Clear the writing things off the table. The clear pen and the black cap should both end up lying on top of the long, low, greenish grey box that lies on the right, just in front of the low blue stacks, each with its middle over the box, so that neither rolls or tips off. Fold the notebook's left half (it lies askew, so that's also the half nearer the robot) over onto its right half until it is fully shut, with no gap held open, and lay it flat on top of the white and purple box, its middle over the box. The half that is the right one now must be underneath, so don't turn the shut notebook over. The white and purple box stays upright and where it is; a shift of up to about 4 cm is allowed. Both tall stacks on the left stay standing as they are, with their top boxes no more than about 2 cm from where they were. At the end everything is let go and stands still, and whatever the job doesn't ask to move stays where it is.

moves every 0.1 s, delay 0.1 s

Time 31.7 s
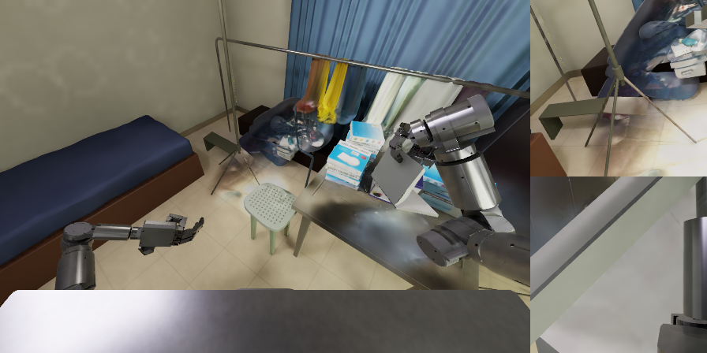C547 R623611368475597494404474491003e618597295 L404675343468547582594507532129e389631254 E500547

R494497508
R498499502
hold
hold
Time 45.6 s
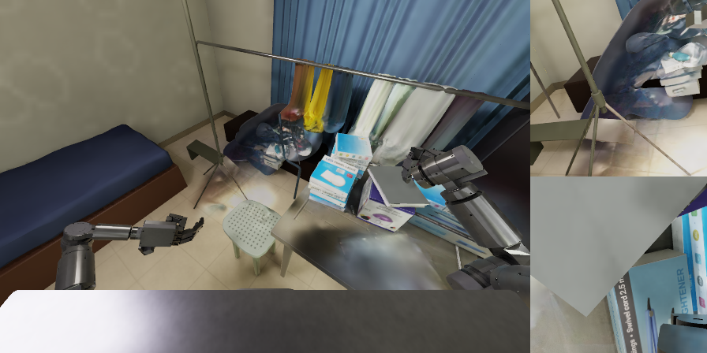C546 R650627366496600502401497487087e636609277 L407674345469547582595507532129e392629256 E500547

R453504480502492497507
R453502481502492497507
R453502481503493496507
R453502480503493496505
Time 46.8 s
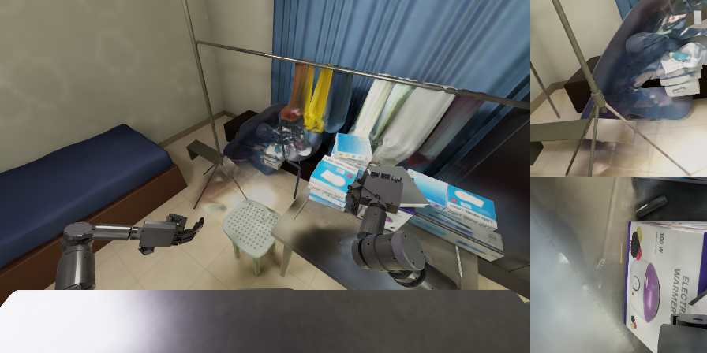C546 R591633341508598517412515454108e613629260 L407674345469547582595507532129e392629256 E500547

R480539479504490496507e505512456
R484543479505490497506e507509454
R487540480504491497506
R488535483503492497500
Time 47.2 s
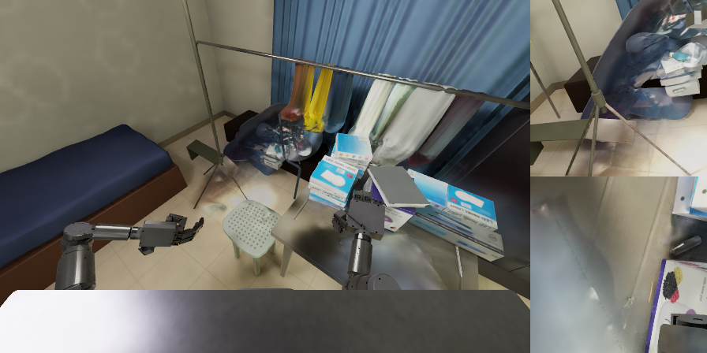C546 R582650332508596525421522443116e614633243 L407674345469547582595507532129e392629256 E500547

R492525489503495498500e498503473
R495517492502496498500e493503472
R497508496
R500502499
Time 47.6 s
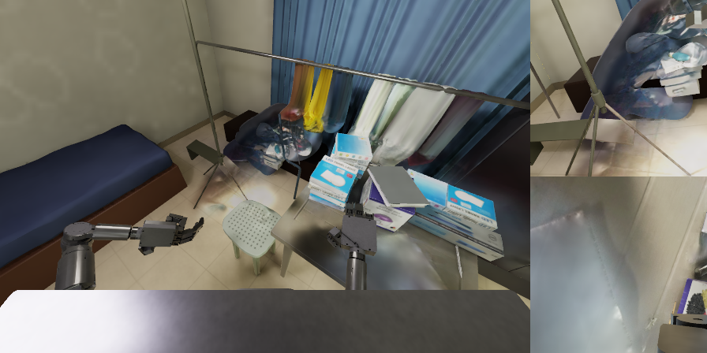C546 R578659327508595530426526438118e615634234 L407674345469547582595507532129e392629256 E500547

hold
hold
R502505505495503502500
R504510509490506504500
R504514513487508506500e471503499
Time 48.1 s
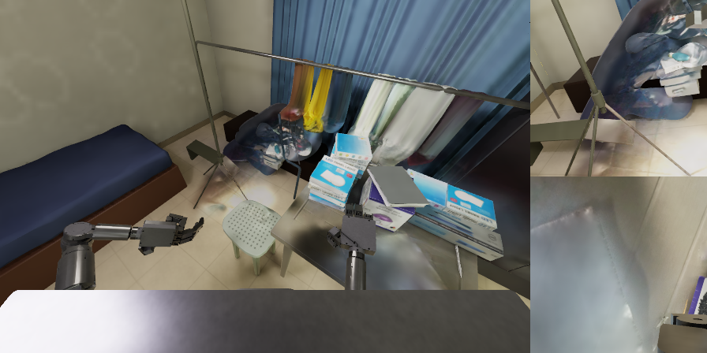C546 R579661328508597524424522439118e613634234 L407674345469547582595507532129e392629256 E500547

R505517516484510506500e465502502
R504518516484510507500
R504517517485509508500
R506511518491506505500
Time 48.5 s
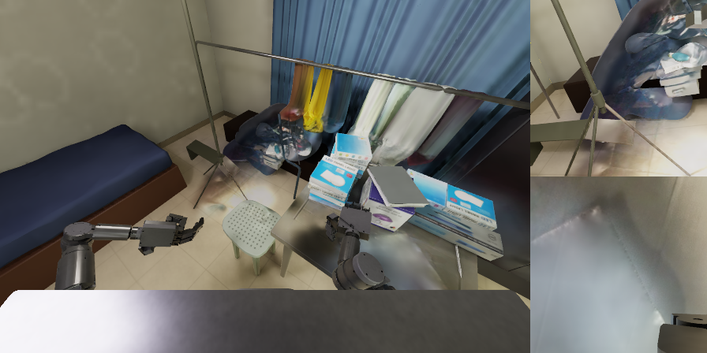C546 R582668335501600501415501448118e602634238 L407674345469547582595507532129e392629256 E500547

R508505519497502502500
R509503519
R509503518
R509503518
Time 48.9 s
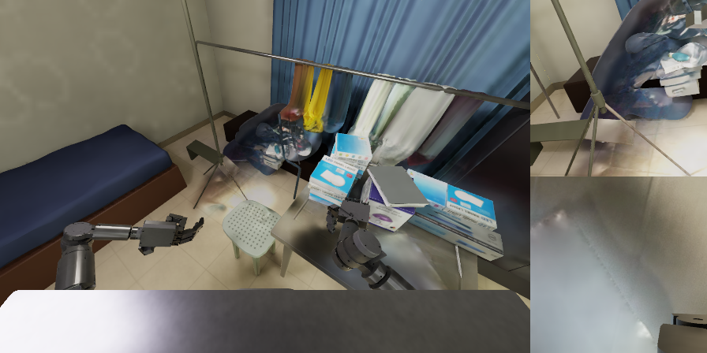C546 R585671343498600495413496451118e600633246 L407674345469547582595507532129e392629256 E500547

R509503518
R510502508
R510501498
R511501494
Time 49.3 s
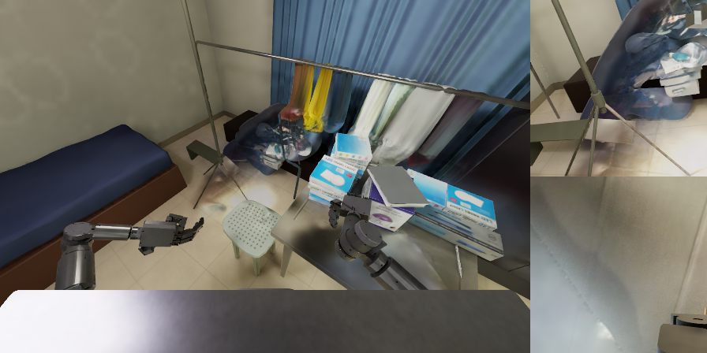C546 R589671348498600495413496451118e602632250 L407674345469547582595507532129e392629256 E500547

R511501493
R510500494
R509500494
R506501496
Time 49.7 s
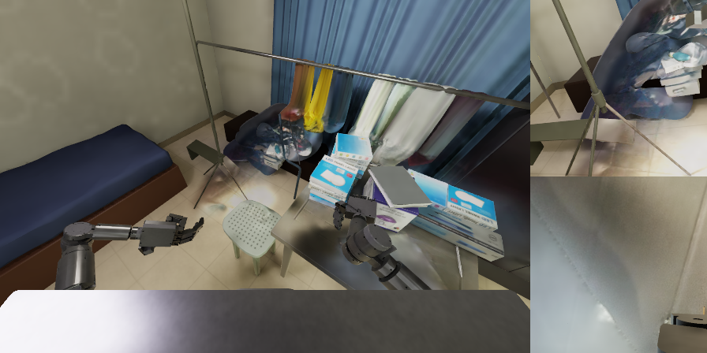C546 R593671346497600496413496450118e606633247 L407674345469547582595507532129e392629256 E500547

R505501497
R501502497503498498500
R497504496507497496500
R496505495508496495500
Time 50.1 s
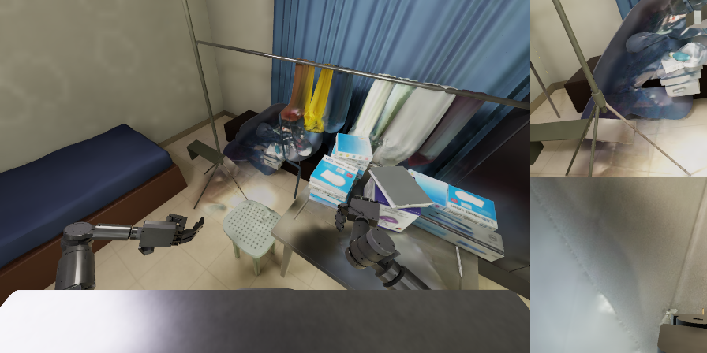C546 R594672345498600500414498449118e608633244 L407674345469547582595507532129e392629256 E500547

R496505495508495495500
R497504496506496497500
R498503498504497498500
R499502499502499498500
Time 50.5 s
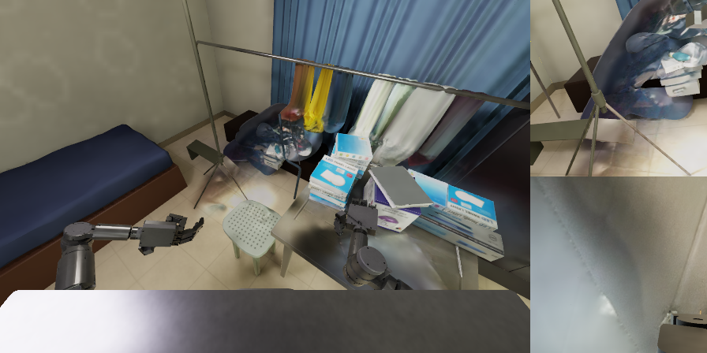C546 R593674343504599510417509445118e610633240 L407674345469547582595507532129e392629256 E500547

hold
hold
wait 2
R503499500498501501500
R506498500496502503500
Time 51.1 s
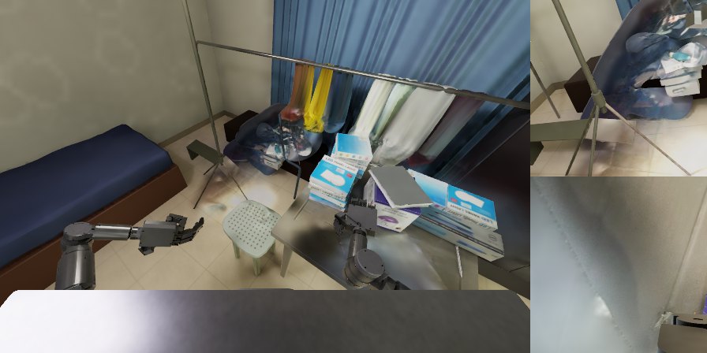C546 R593674343505599510418510444118e610633240 L407674345469547582595507532129e392629256 E500547

R508497500494503504500
R509497500493504503500
R508497500494504503500
R508497500494504503500
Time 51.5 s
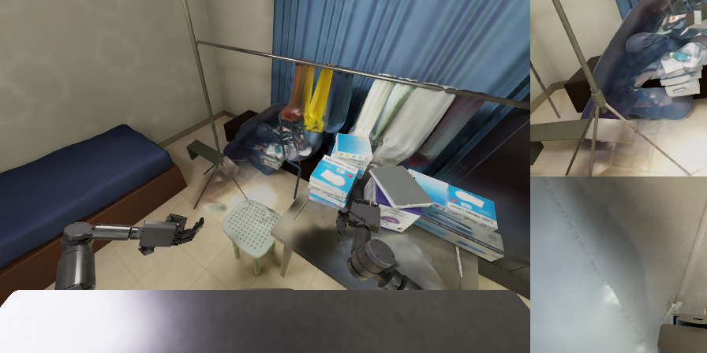C546 R596673343500600501415501448118e610633241 L407674345469547582595507532129e392629256 E500547

R506498500495502502500
R504499500497501501500
R500500503497495501500
R497500506497489501500
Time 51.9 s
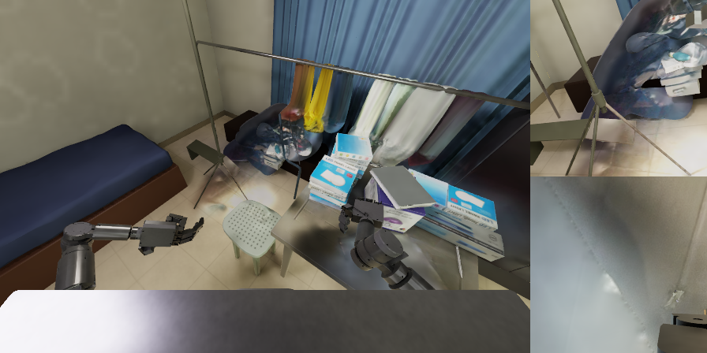C546 R598672343497600495414495449118e611633244 L407674345469547582595507532129e392629256 E500547

R498500511497489502500
R500501514497490502500
R503501517499495501500
R505502520
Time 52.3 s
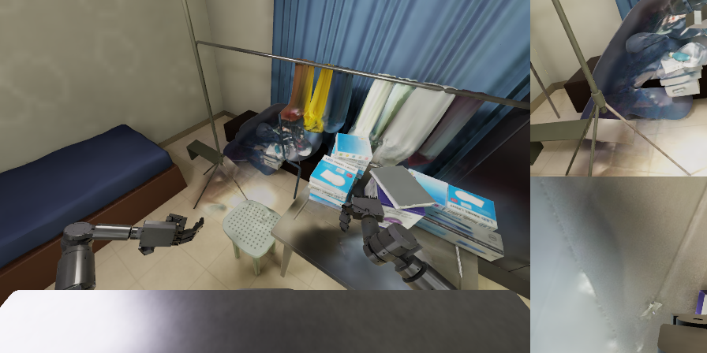C546 R598672347497599490422491438118e619631247 L407674345469547582595507532129e392629256 E500547

R505502518
R505501516
R504501511
R502500507
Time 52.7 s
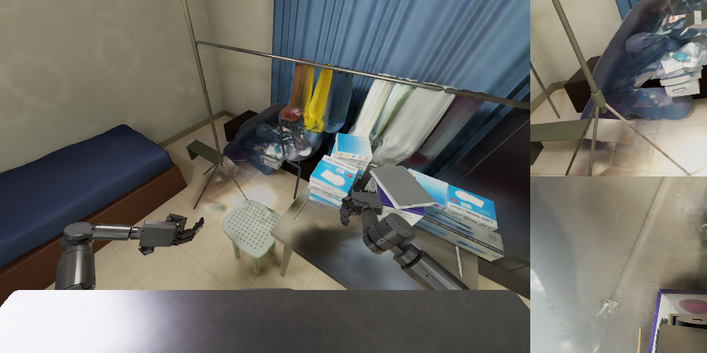C546 R601673354498599490423492437118e620629252 L407674345469547582595507532129e392629256 E500547

R501500504
hold
hold
hold
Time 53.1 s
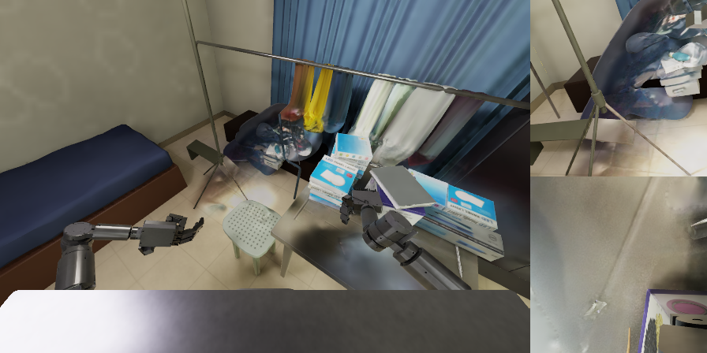C546 R601673356498599490423492437118e620629254 L407674345469547582595507532129e392629256 E500547

R500501500
R500503500
R500503500
R500503499
R500503500
R500503500
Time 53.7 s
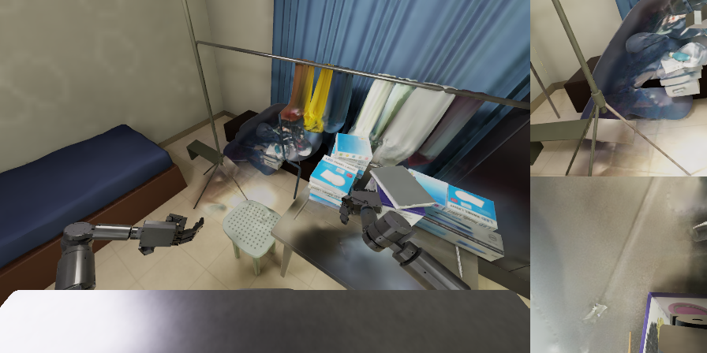C546 R601674356497599490423491437118e620629254 L407674345469547582595507532129e392629256 E500547

hold
R500501500
R500502500
R501503500
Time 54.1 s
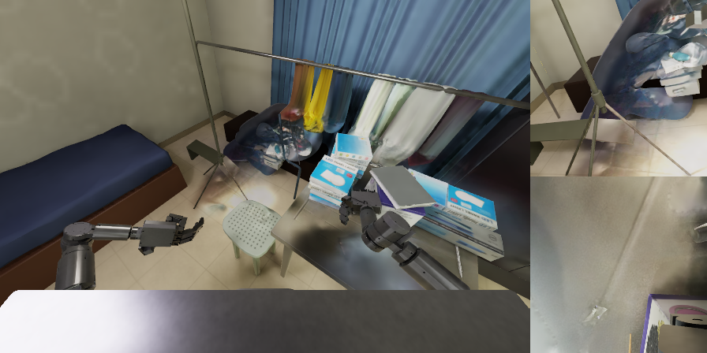C546 R601675356497599490423492437118e620629254 L407674345469547582595507532129e392629256 E500547

R500503500
R500503500
R500503500
hold
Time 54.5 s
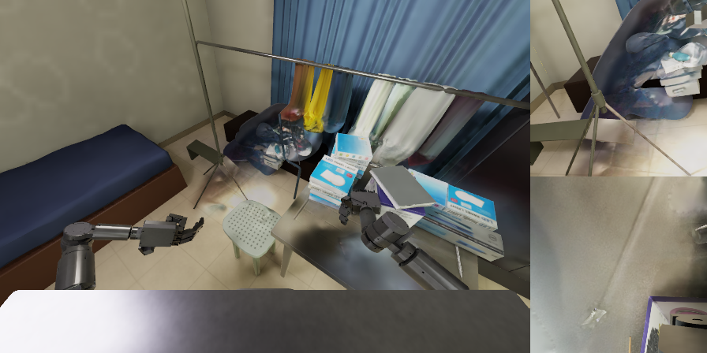C546 R601675356497599490423492437118e620629254 L407674345469547582595507532129e392629256 E500547

R500502500
R500502500
R500502500
R500503500
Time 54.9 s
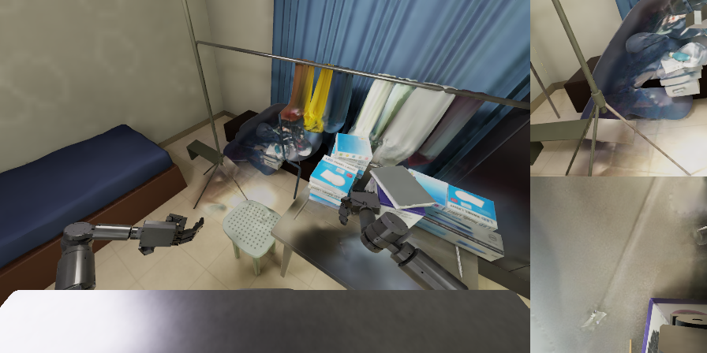C546 R601676356497599490423492437118e619629254 L407674345469547582595507532129e392629256 E500547

R500503500
R500503500
hold
R501502500
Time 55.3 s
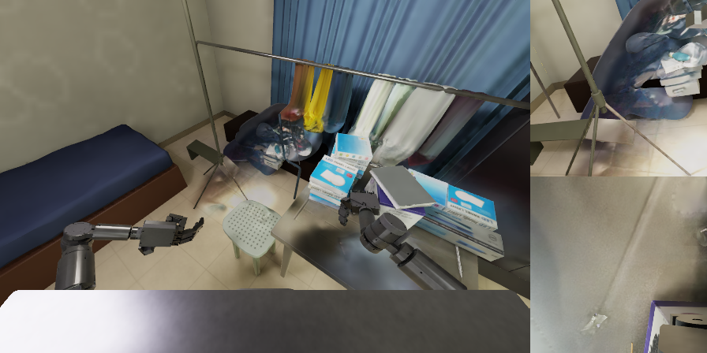C546 R601677356498599490423492437118e619629253 L407674345469547582595507532129e392629256 E500547

R501502500
R500503500
R500503500
R500503500
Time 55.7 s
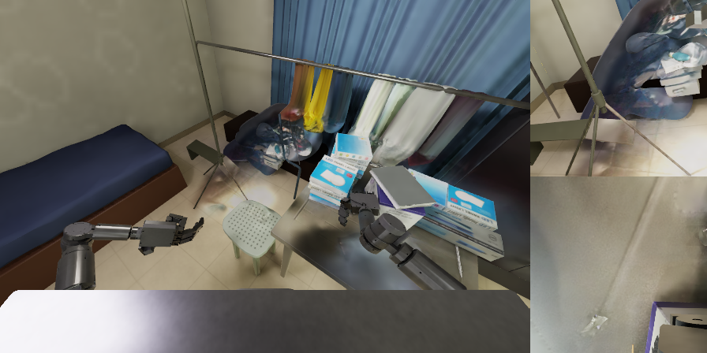C546 R601678356498599490423492437118e619629253 L407674345469547582595507532129e392629256 E500547

R500503500
hold
R500502500
R500503500
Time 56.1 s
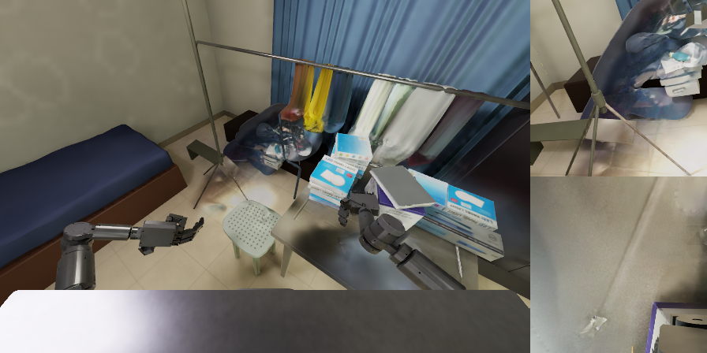C546 R601679357498600490423492437118e619629253 L407674345469547582595507532129e392629256 E500547

R500503500
R500500500
R500500500
hold
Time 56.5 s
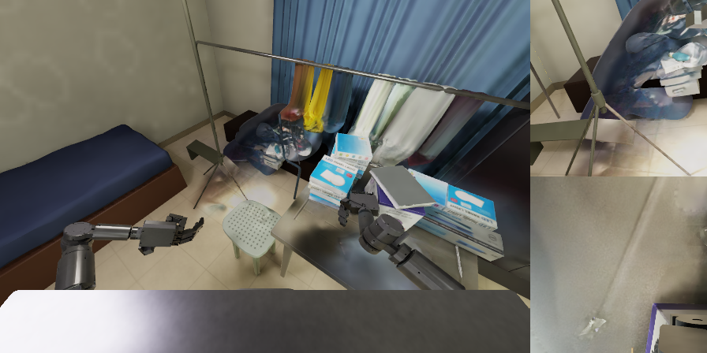C546 R601679357498600491422492437119e619629253 L407674345469547582595507532129e392629256 E500547

hold
R501500502
R502500504
R501501504
R501501503
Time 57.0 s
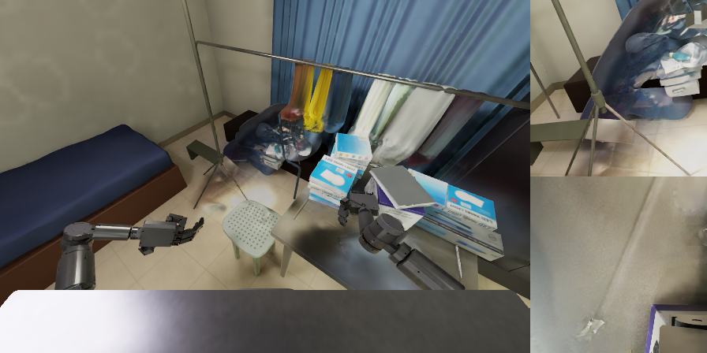C546 R601680357497599490423492437119e619629254 L407674345469547582595507532129e392629256 E500547

hold
hold
R499501497
R498501494
R496500491
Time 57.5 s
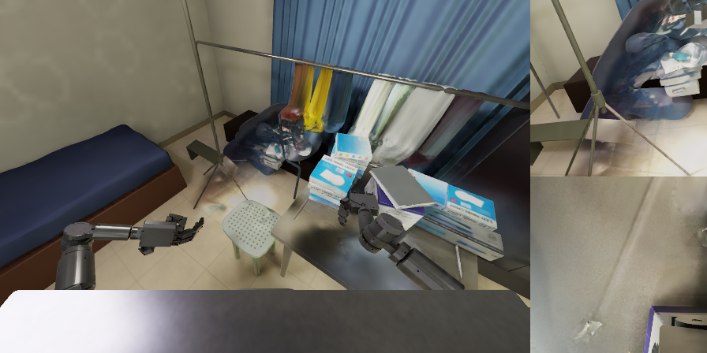C546 R601680357497599490423491437119e619629254 L407674345469547582595507532129e392629256 E500547

R495501488
R497502492
R497501492
R495501489
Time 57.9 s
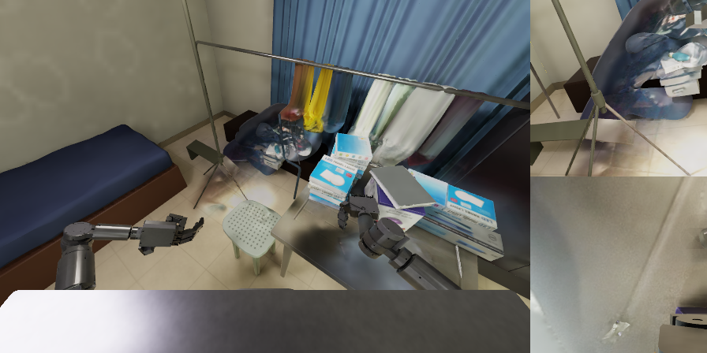C546 R600680353497599490422492437119e619630251 L407674345469547582595507532129e392629256 E500547

R494501487
R495501490
R495501491
R495501489
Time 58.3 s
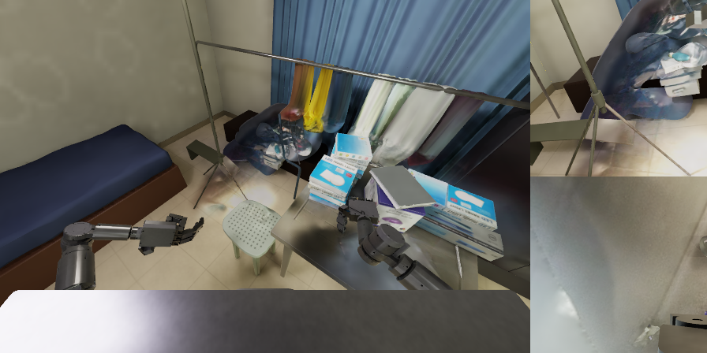C546 R598680349497599490423492437119e618631247 L407674345469547582595507532129e392629256 E500547

R494501488
R495500489
R494502490
R493502489
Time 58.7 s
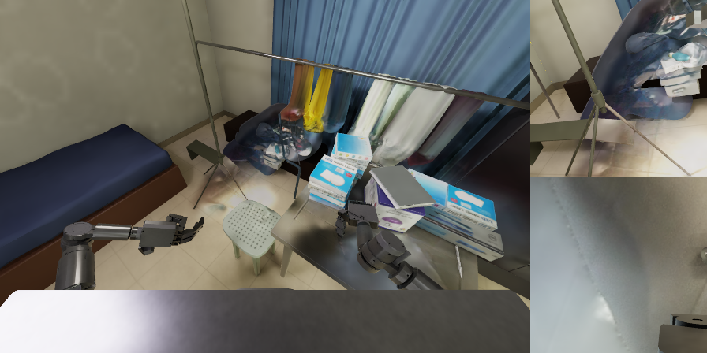C546 R595681344497599490423492437119e617632243 L407674345469547582595507532129e392629256 E500547

R492501488
R492502490
R492502490
R492501490
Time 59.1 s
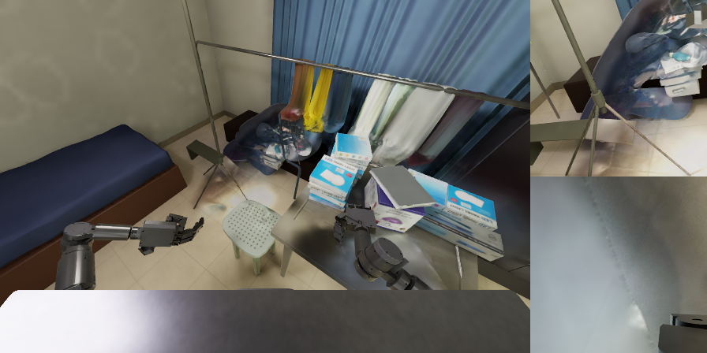C546 R592681339498600490423493437120e615633240 L407674345469547582595507532129e392629256 E500547

R491501489
R491502489
R491502490
R492501490
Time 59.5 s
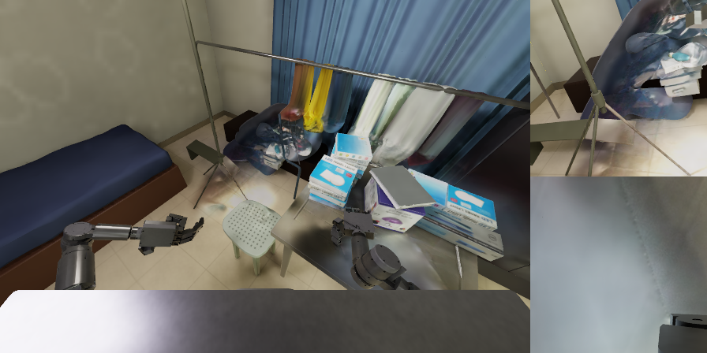C546 R588681335498600491423493437121e613633236 L407674345469547582595507532129e392629256 E500547

R491500489
R491500489
R492501490
R492501490
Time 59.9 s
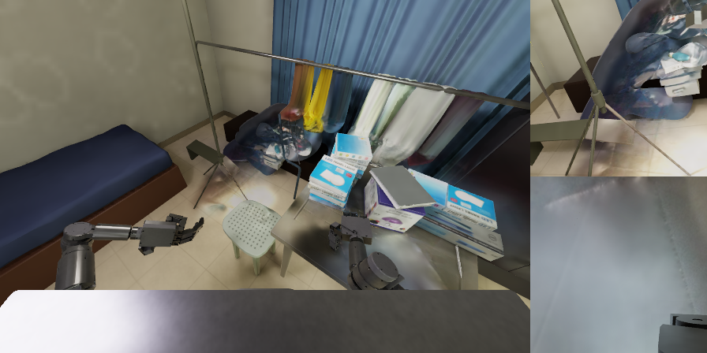C546 R585681330498600491423493437122e610634233 L407674345469547582595507532129e392629256 E500547

R492501490
R494501494
R496500495
R495500494
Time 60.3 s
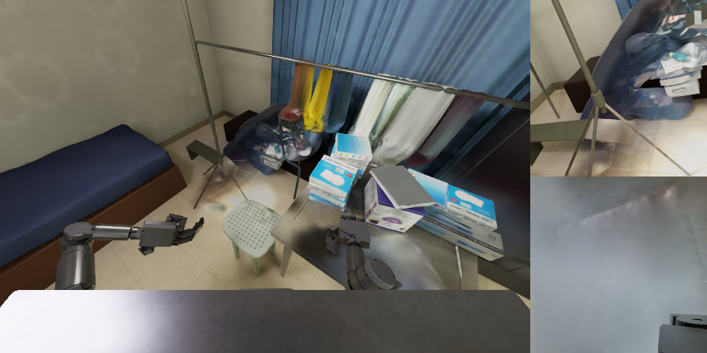C546 R582681327498600491423493437122e609634231 L407674345469547582595507532129e392629256 E500547

R497497497
R500493500
R502491502502499499500
R504492502504498499500
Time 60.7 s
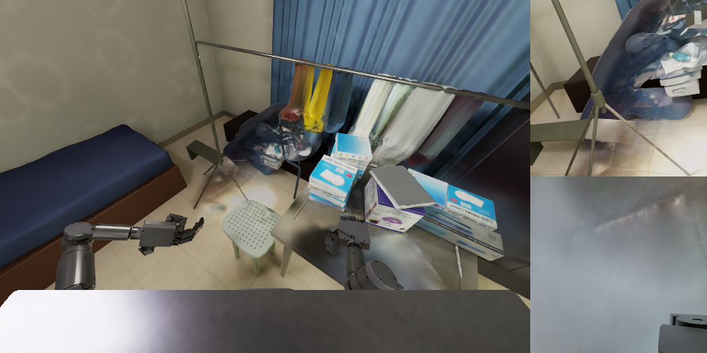C546 R581680326497600491423492437121e608634230 L407674345469547582595507532129e392629256 E500547

R505497501505498499500
R504502500505499498500
R504502500504499498500
R504500500504499499500
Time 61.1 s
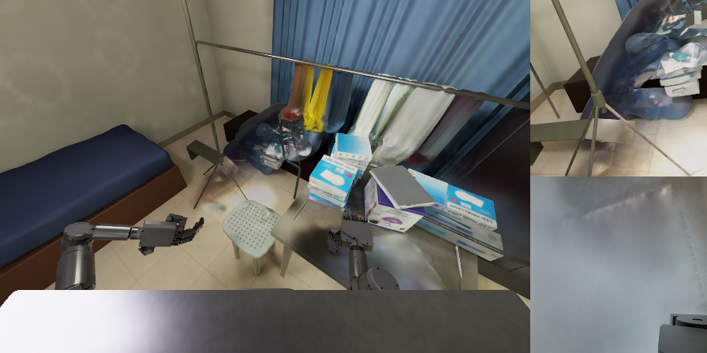C546 R583678326499600498424498435121e611634228 L407674345469547582595507532129e392629256 E500547

R503501500504499499500
R503503500503499498500
R502502500
R502500500502499499500
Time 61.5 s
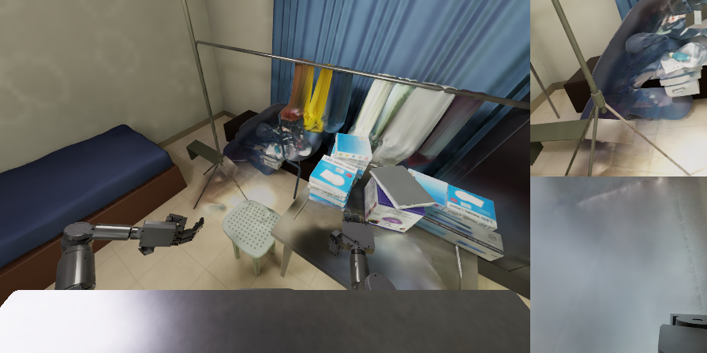C546 R584679326501600502424503435121e613633227 L407674345469547582595507532129e392629256 E500547

R502500500503499500500e501499492
R502502500503499499500e500499492
R502503500503499499500
R503502500503499499500
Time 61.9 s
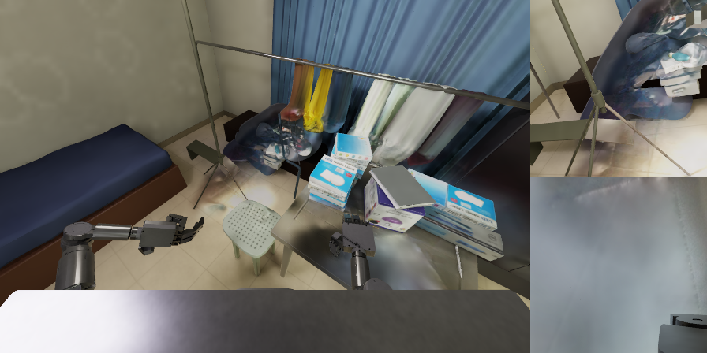C546 R584679326502600507426506433121e613633225 L407674345469547582595507532129e392629256 E500547

R503501500503499499500
R502501500
R502502500502499499500
R502503500503499499500
